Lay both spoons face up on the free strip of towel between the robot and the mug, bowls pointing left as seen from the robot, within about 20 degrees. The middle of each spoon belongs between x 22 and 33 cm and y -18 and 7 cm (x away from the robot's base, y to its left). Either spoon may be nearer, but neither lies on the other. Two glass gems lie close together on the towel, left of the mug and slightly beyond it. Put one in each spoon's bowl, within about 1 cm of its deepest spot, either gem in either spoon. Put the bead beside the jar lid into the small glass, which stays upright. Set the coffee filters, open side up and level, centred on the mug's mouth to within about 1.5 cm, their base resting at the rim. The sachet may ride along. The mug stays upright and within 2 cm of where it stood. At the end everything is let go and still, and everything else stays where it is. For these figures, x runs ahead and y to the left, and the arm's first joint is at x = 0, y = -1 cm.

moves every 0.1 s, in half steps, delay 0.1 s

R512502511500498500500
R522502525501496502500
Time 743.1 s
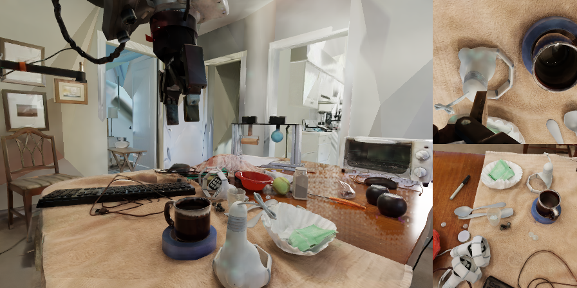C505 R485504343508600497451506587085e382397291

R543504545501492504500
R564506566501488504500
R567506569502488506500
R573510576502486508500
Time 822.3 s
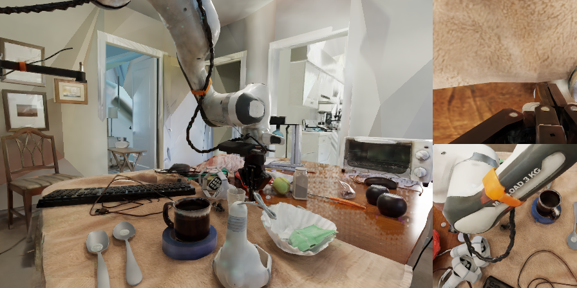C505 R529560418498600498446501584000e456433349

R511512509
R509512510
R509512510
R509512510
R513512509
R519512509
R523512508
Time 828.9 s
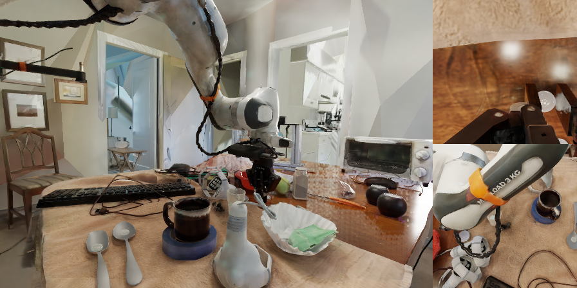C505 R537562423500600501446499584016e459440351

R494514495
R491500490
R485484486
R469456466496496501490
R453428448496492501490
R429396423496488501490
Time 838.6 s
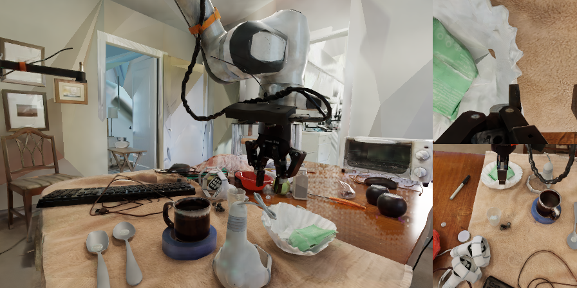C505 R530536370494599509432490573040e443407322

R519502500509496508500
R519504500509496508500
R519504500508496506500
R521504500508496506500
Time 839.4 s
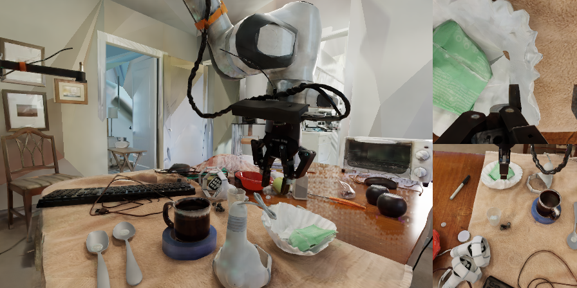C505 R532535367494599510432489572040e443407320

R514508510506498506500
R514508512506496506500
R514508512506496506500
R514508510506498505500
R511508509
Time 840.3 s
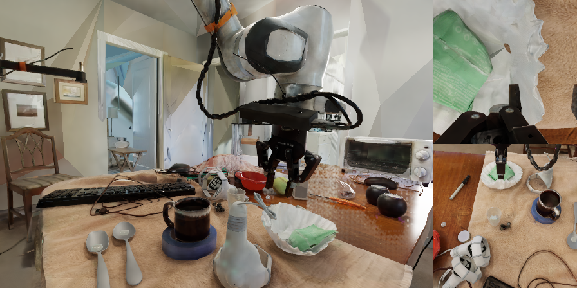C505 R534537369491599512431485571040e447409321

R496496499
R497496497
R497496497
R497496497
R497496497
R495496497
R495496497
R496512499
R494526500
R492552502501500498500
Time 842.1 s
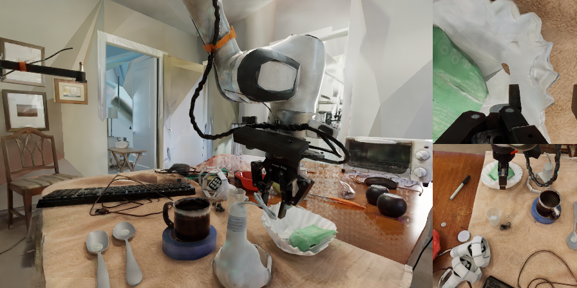C505 R531549369490599513432484571039e451413322

R510516505503500495460
R510516505503500495463
R510516505503500495472
R507514504501500496481
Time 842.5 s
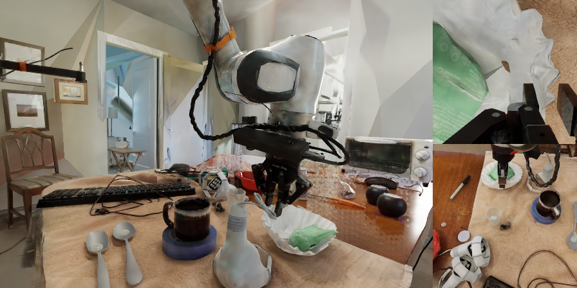C505 R532549369492599514431484571010e451413322

R504512501499500498490
R502510501499500498494
R502508499499500498494
R502508499499500498494
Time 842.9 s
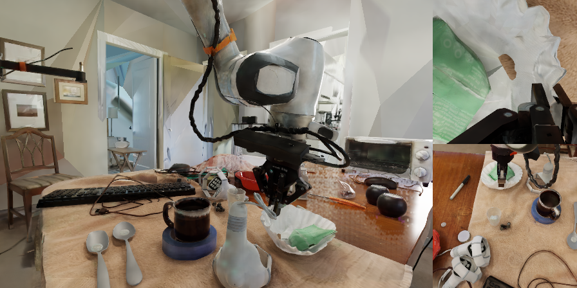C505 R532550370493599514431485571006e452413322

R500508500
R500508500
R499508498
R499506498
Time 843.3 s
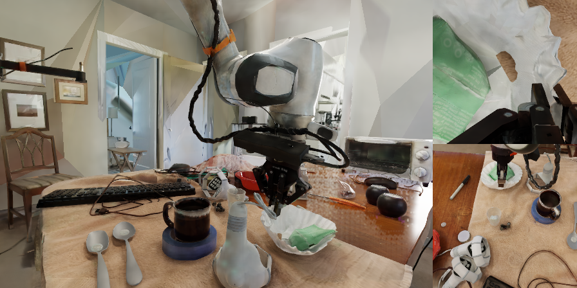C505 R533550370493599514431485571006e451413322

R499496498
R499484498
R499464498
R499444498
R499430498
R498420499
R491422497
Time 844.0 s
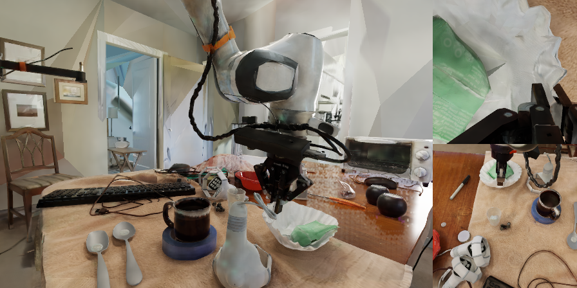C505 R534546370495599515431486571006e450412322

R488426495497500505494
R486442494498500507494
R486456494498500507494
R488466493498500507494
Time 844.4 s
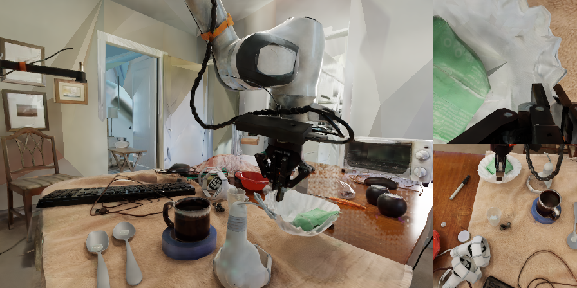C505 R534541370495599515430486570006e447410321

R488472493497500505494
R488472493497500505494
R488472493497500505494
R490474495
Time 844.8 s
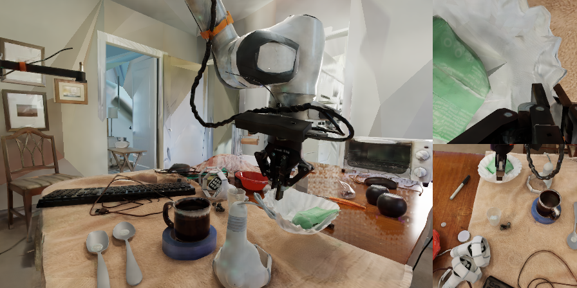C505 R533540370494599515430485570006e447409321

R493478496
R496488495
R499498496
R501504498
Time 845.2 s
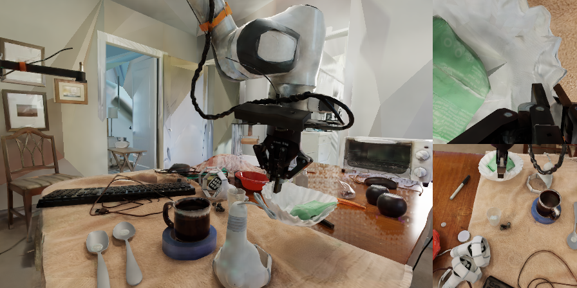C505 R532536370493599514430485570006e445408320

R501508498
R501508498
R502508499
R502508499
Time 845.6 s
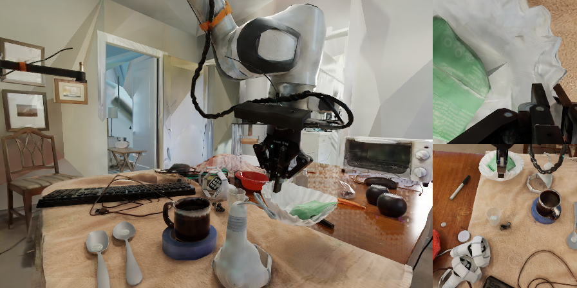C505 R532536370493599514431485571006e445408320

R502506499
R502506499
R502504501
R502502501
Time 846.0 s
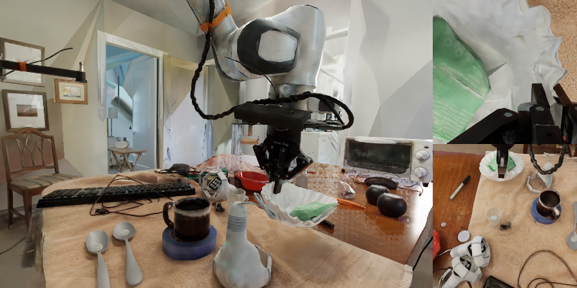C505 R532537369492599514431485571006e445408320

R503502503
R503500503
R503500503
R493492511
R482486518
R461472529
R438458536498500501494
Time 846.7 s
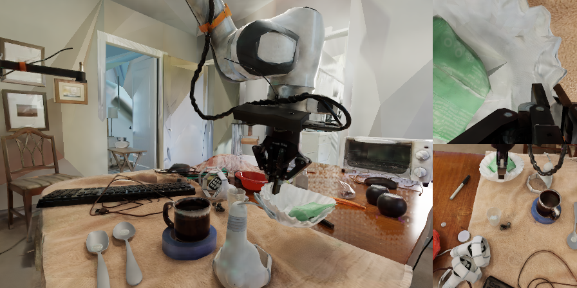C505 R531537371492599514431485571006e444407321

R439458527
R420452518
R407450510
R399448504
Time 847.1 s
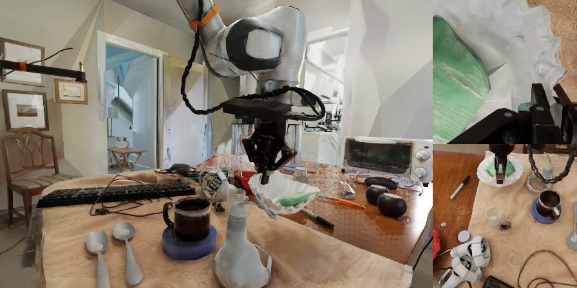C505 R525532377493599513431485571006e439405321

R388448496497500503494
R381448488
R380452482
R379458472
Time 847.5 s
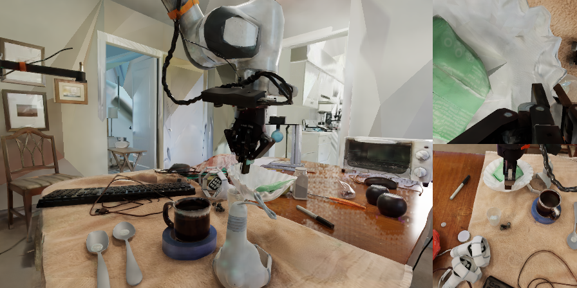C505 R511526378492599511430486570006e428399318

R378462464
R380466461501502502494
R378472458
R378478458501502502494
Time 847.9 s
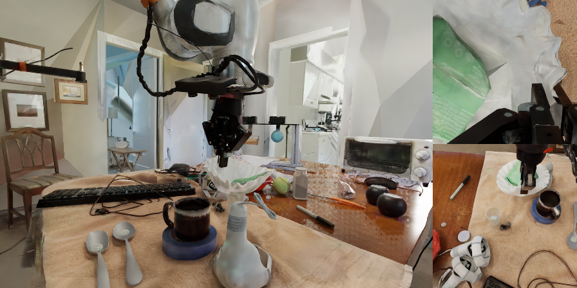C505 R497523374491599510430487570006e416395314

R385482460
R397494463
R411502469501504502494
R423508473
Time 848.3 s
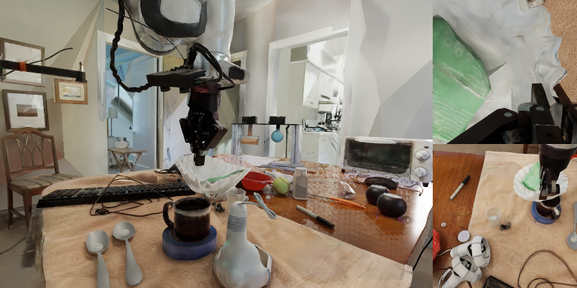C505 R487523369491599509430487571006e408394311

R442506482
R457510490
R469514495
R476516497
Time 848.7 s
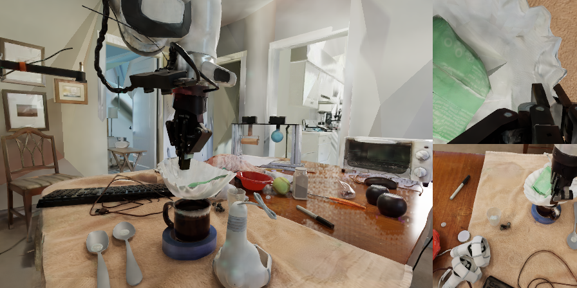C505 R481525367489599508431487571006e404393310

R479516498
R482516501
R484518503
R487514504
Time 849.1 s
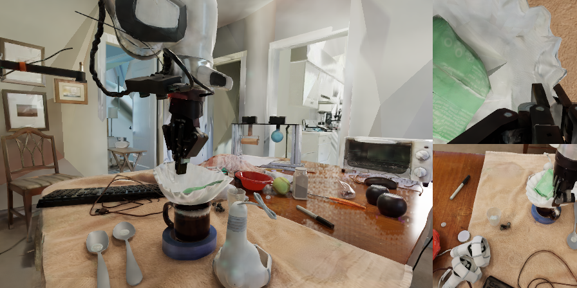C505 R480527366490599508431487572006e404393310

R489516505
R489516505
R490514507
R490512507
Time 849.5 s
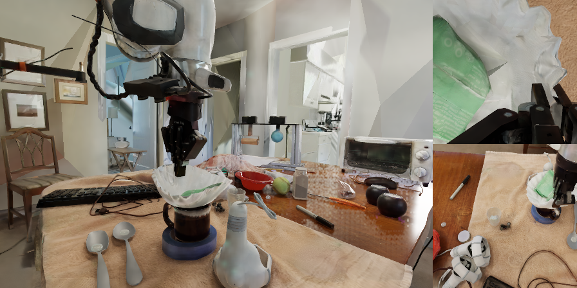C505 R479527366490599508431487572006e404393310

R489512505
R489512505
R489512505504500501524
R491510505504500501524
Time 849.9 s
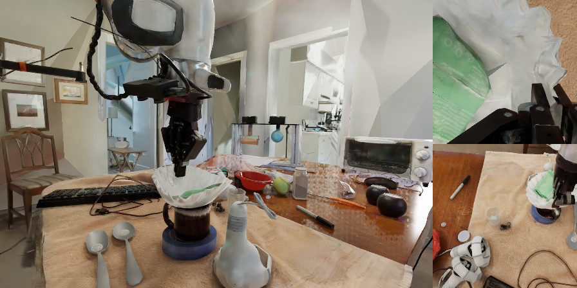C505 R479528366491599509432487572008e404393310

R492510500502498501522
R498504501502498499514
R502498499500498500505
R504494501
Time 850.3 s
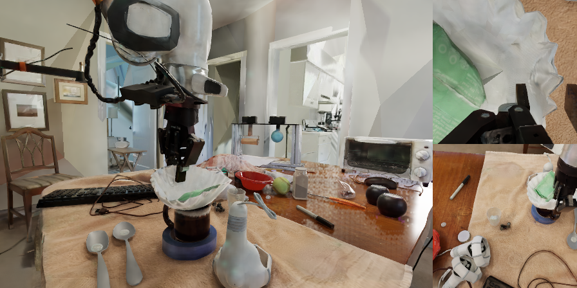C505 R478530366490599510432486572030e404393310

R504494501
R504494501
R504494501
R504494501
R502494501
R502496499
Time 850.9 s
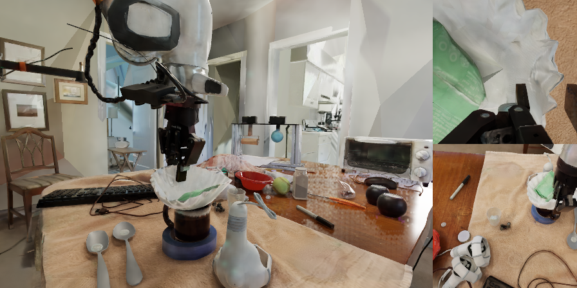C505 R478529367490599510432486571030e404393310

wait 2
R497498497
R497500497
R497500497
hold
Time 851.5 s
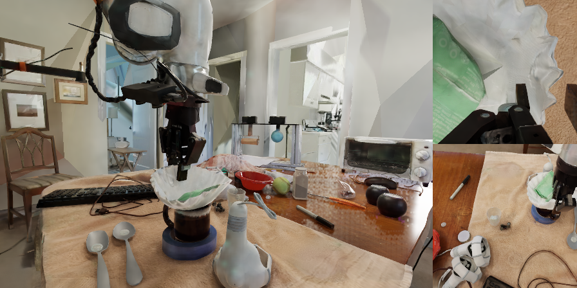C505 R478529367490599510431486571030e404393310

hold
hold
hold
hold
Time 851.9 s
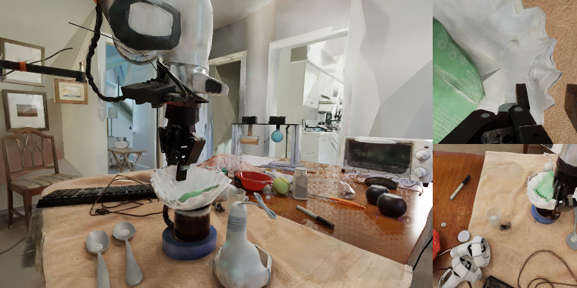C505 R478529367490599510432486571030e404393310

hold
R503486497
R503472495
R506442494
R508418491
R509398489501502498540
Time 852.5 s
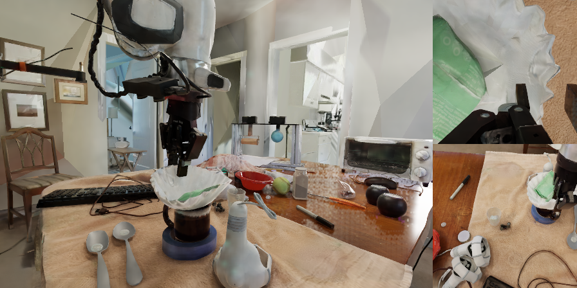C505 R479524366489599509431485571030e401393308

R509390487501502498540
R506400486501502498540
R504416486501502498540
R503438491501504498534
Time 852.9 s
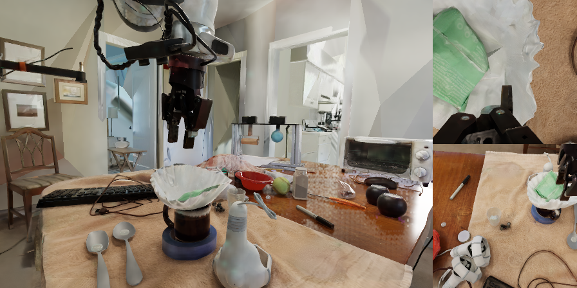C505 R480509365490599510430486570059e393393305

R502454493500504500526
R501472496500504500517
R501486498500502500509
R502494499
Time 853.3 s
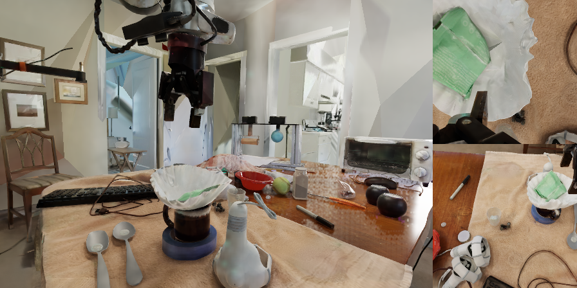C505 R481503364490599510431486571085e389394303

hold
hold
hold
hold
hold
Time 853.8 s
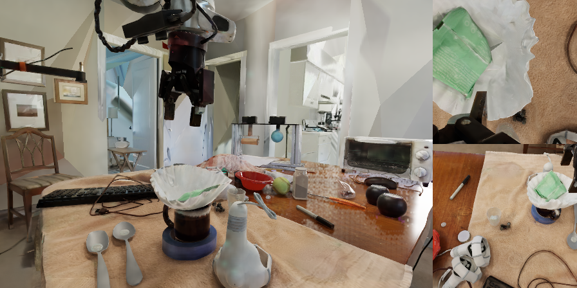C505 R481503364490599510431486571085e389394303

hold
R497500503
R497500503
hold
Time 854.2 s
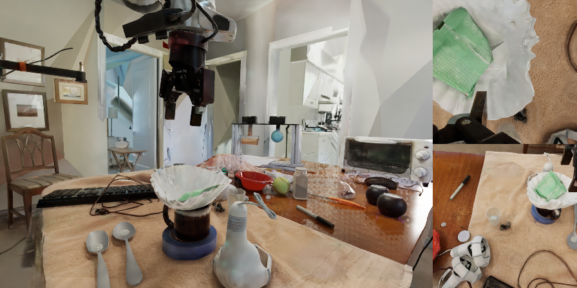C505 R481503364490599510431486571085e389394303

hold
hold
hold
hold
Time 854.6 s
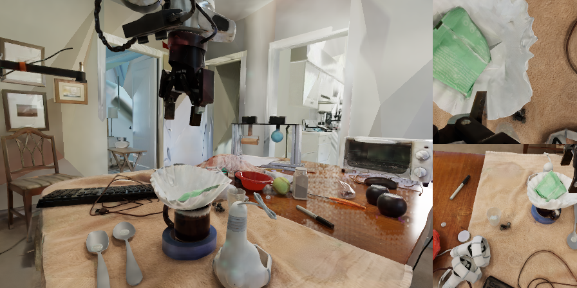C505 R481503364490599510431486571085e389394302

done
